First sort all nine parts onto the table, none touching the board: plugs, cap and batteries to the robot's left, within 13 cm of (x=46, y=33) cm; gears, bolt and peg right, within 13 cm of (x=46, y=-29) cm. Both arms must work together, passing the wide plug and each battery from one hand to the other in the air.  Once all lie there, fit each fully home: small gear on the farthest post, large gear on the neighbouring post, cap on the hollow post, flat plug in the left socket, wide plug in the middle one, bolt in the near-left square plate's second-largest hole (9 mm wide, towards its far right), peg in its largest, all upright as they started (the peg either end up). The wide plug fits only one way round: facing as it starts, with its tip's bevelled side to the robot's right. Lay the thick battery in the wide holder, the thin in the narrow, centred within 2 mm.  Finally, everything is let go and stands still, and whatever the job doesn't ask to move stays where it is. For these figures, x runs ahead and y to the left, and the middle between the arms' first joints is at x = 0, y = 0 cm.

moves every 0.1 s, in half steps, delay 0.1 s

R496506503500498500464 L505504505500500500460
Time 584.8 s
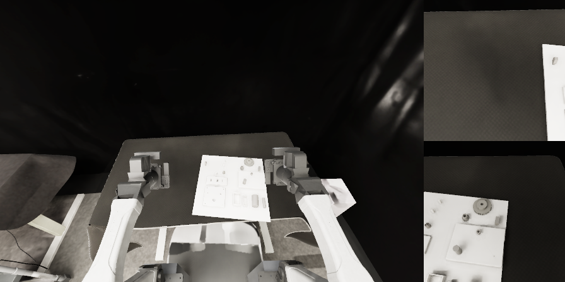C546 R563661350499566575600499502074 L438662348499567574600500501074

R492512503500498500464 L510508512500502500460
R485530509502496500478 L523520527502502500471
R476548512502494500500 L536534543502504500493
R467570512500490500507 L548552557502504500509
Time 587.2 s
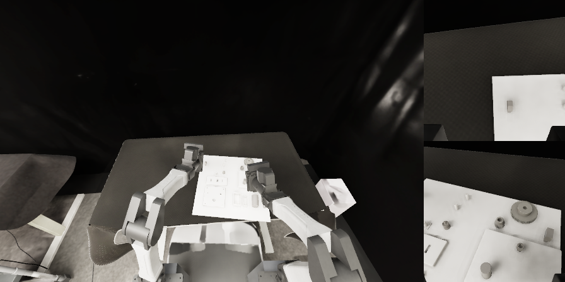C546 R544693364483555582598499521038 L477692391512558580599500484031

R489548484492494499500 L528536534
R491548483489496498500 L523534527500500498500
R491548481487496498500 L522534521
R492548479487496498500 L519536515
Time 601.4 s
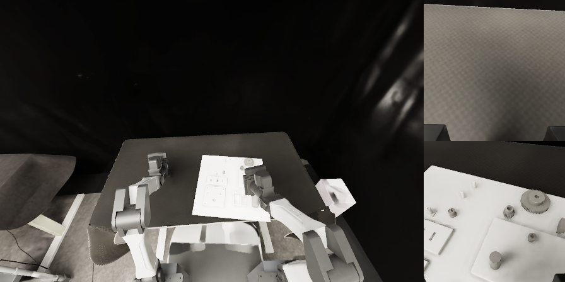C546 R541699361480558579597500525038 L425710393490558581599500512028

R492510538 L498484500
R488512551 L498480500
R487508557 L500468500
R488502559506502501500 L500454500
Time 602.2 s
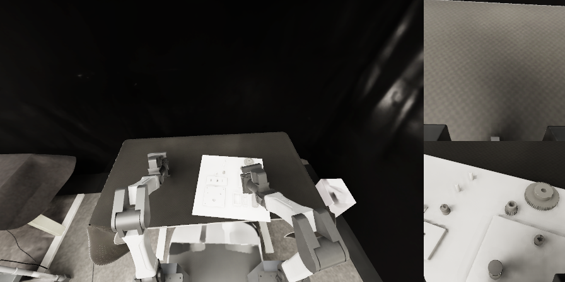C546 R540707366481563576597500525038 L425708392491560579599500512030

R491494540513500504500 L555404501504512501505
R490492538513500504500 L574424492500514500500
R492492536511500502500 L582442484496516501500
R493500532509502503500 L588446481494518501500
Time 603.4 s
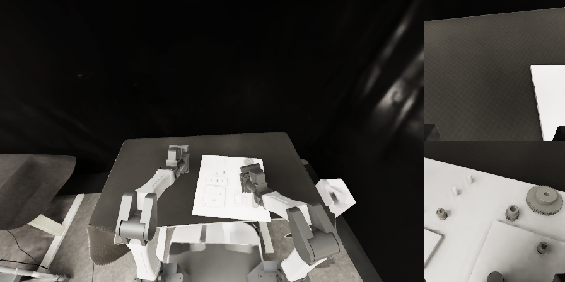C546 R539709369481560577597500525038 L458696390511563577599500486035

R499484516506502501500 L581458486500514500500
R498488513 L581464486498514500500
R501498504 L591470485496516501500
R502504498 L577474487496514501500
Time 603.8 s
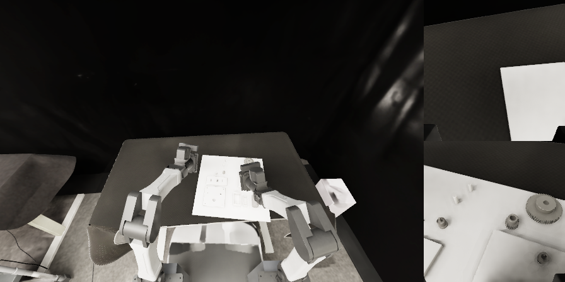C546 R539707371480557579597500525038 L470693389518562576597500477035

R503506495 L577490485494514501500
R503506495 L576506481490514504500
R503506495 L586514479490516504500
R501506496 L598516477490518504500
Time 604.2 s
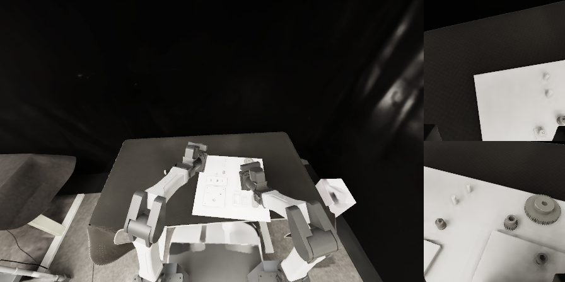C546 R539707372481557580597499524038 L482692388525562574595500468035

R501504496 L598516479492518503500
R501504496 L581512484492514503500
R501504496 L567514487494512503500
R499504496 L557516488494510503500
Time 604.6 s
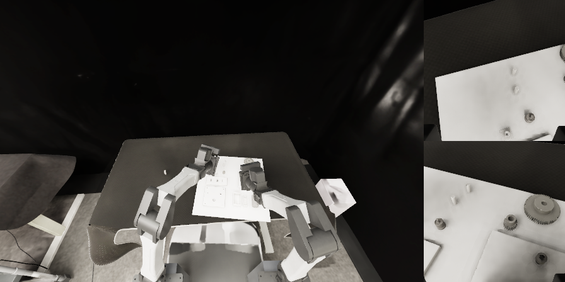C546 R539707372481557580597499524038 L497697386532565569591500458035

R501504496 L551514489496508503500
R501504496 L545508492496508503500
R501504496 L541500493498506500500
R499504496 L536494498500506500500
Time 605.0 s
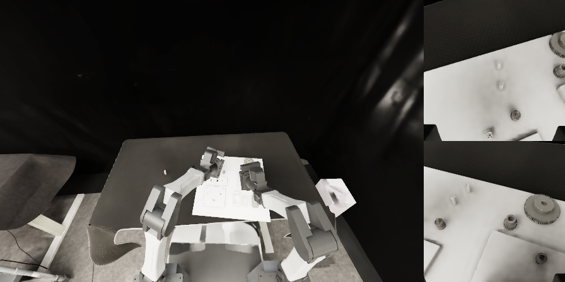C546 R539707372481557580597499524038 L502702385533567566589500455035

R499504496 L534494496
R501504496 L534494498
R501504496 L536494498502506500500
R501504496 L536492498502506500500
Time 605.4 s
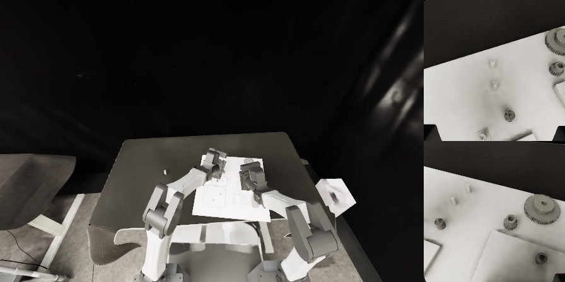C546 R539707372481557580597499524038 L504704384534568565589500454035

R499504496 L535490500504506499500
R499504496 L531486503504504497500
R500502498 L529482505506504497500
L525478506506504497500
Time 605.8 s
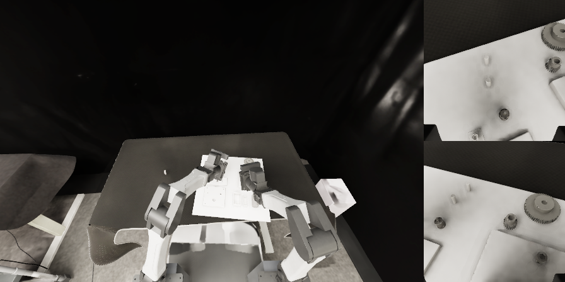C546 R539707371481558579597499524038 L505706383534569564588500452035

L525476506506504497500
L525476506506504497500
L525476506506502497500
L523480504
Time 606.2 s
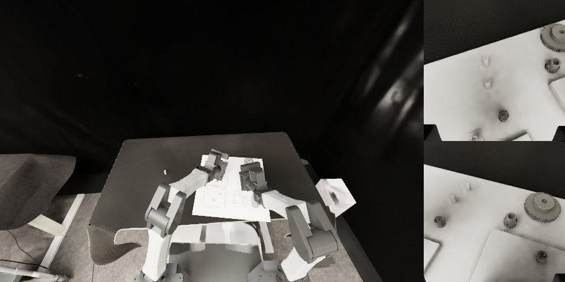C546 R539707371481558579597499524038 L506705384535568564588500452035

L514490502
hold
L496504501
L494504501
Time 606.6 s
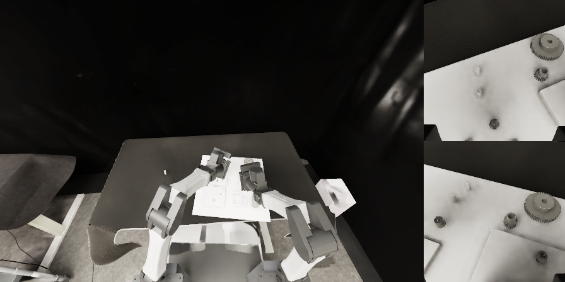C546 R539707371481558579597499524038 L509703384537567565587500450035

L494502501
L494500501
L494500501
L494500501
L496500501
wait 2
L498502498
R500500500500500500484 L498504500
R500498500500500500484 L500504502
R500498502500500500487 L506506509
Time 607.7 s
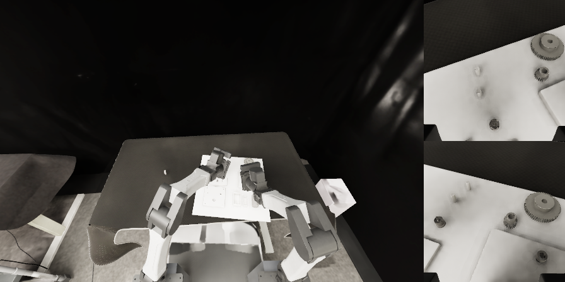C546 R539707371481558579597499524022 L509703384537567565587500450035

L509508515
R498498500500500500482 L511514518
R498498500500500500487 L511518516
R500498502500500500488 L509524515
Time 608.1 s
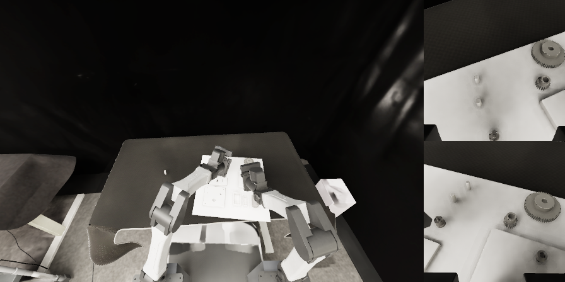C546 R539707371481558579597499524013 L511703388537565566587500451035

R500498502500500500488 L506526513
R500498502500500500488 L501520506
L500522502
L500520500
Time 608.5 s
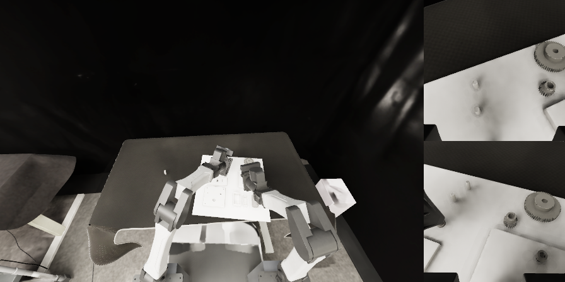C546 R539707371481558579597499524013 L513706391537566565587500451035

L500518500
L498520500
L498518502
L500514502
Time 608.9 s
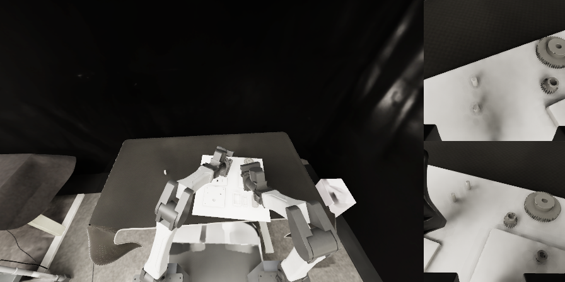C546 R539707371481559579597499524013 L513708390537567564587500451035

L500514502
L501514504
L501512504
L501510504
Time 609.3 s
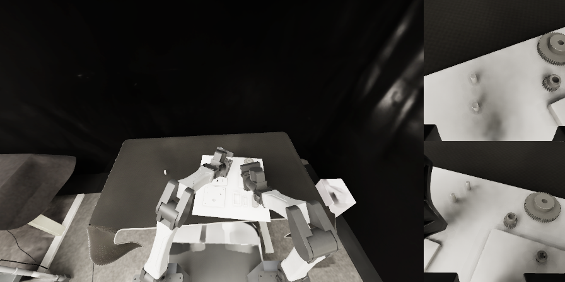C546 R539707371481559579597499524013 L513710390536568564587500451035

L503508504
L503506506
L501504506
L501504506
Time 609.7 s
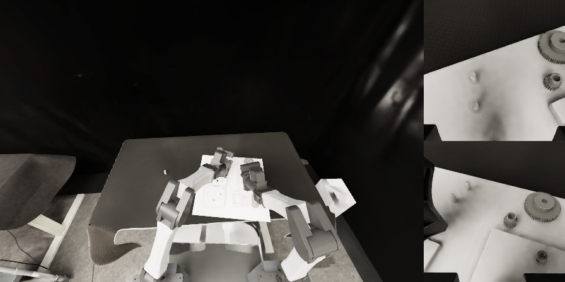C546 R539707371481559579597499524013 L513710390536568563587500451035

L501504504
hold
L498506500
L497508496
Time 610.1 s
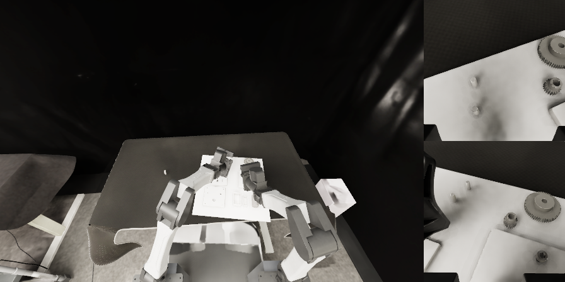C546 R539707371481559579597499524013 L513710392537566565587500451035

L497510494
L497510494
L497506496
L497504496
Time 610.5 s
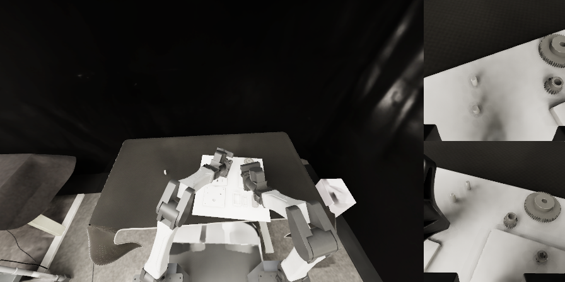C546 R539707371481559579597499524013 L513711391536567565587500451035

L500502498
R498498502 L500500500500500500483
R498496502 L500496502500500500483
R499490504 L500496502500500500486
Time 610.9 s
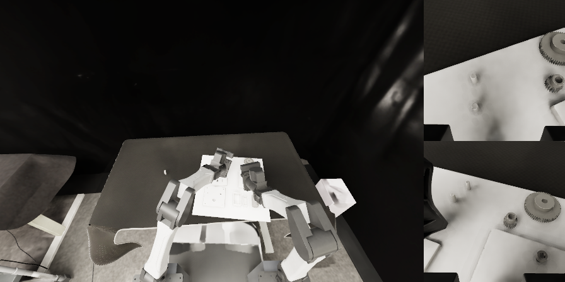C546 R539707371481559579597499524013 L513711391536567565587500451013

R499486506 L500496502
R499478506 L500496502500500500483
R499470508 L502496502500500500488
R497456509 L502496502500500500489
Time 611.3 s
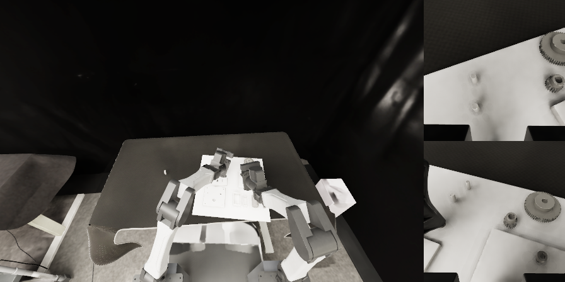C546 R539707371481560578597499524013 L513711391536567565587500451011

R497442509 L500496502500500500489
R502430510506500501490 L500496502500500500489
R508418513509502503490 L500496502
R526414522511506502490 L502496502
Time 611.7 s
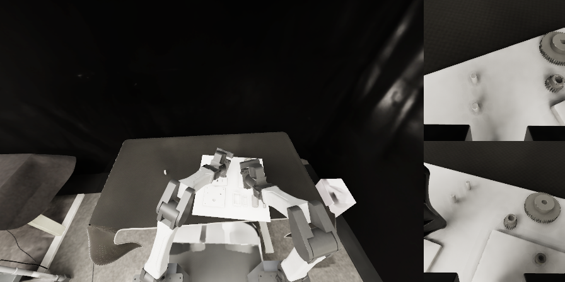C546 R539704372482562576597499524013 L513711391536567565587500451011

R545416529511510502490 L500496502
R570442529506516501490
R581466523500518500490
R572480516498514498490
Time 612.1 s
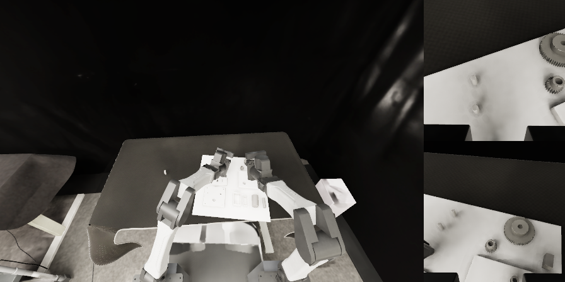C546 R546693379487557581599499516013 L513711391536567565587500451011

R568490519496512499490
R569500525494512499490
R576512528492514499490
R558516517492510499490
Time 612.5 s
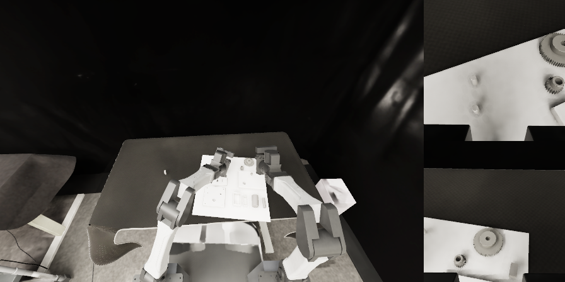C546 R559689385496556583600500505013 L513711391536567565587500451011

R555518515492508499490
R558516519494510499490
R570514529496512499490
R554512517496508499490
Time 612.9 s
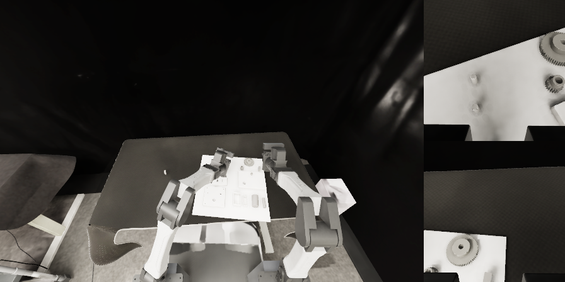C546 R569691390502557582600500497013 L513711391536567565587500451011

R554520517496508499490
R554526521496510499490
R555528525496510499490
R561536526496512499490
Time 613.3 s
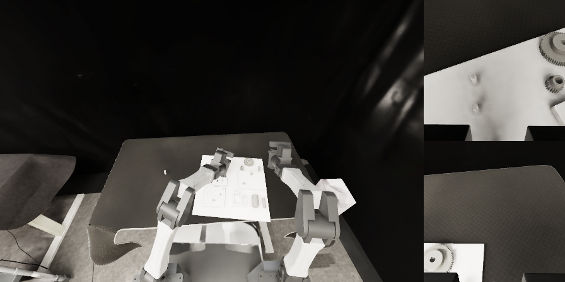C546 R578693394508558581600500490013 L513711391536567565587500451011

R561536524498512500490
R544526521500508500490
R533526517502506500490
R525520518506504497490
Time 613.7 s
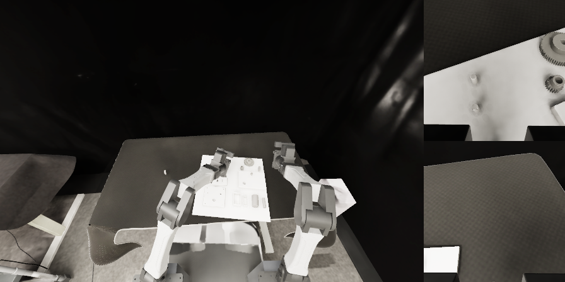C546 R587701396513561578599500484013 L513711391536567565587500451011

R520512521508504497490
R519512519508504497490
R517510515508502499490
R515506514508502499490
